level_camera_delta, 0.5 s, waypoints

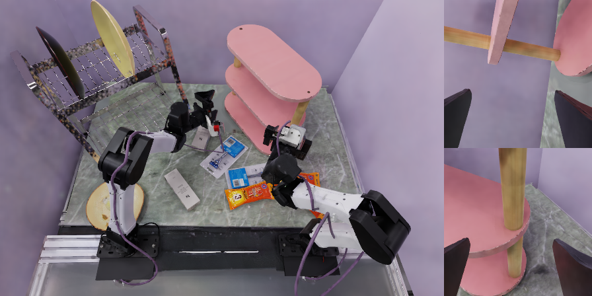R 240 696 484, 44 -9 89, 90 -2 -44, 87. L -15 768 672, 79 6 61, 13 96 -27, 87. Camera 941, 2 85 52, 100 -2 0

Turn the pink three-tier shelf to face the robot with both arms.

R500498500501500500500 L525485517523510510500
